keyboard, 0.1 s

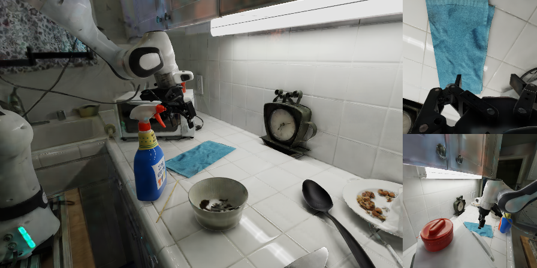R -85 284 819, 19 98 8, -78 10 62, 88. Camera 399, -2 36 93, 100 5 0

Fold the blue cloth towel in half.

> x1
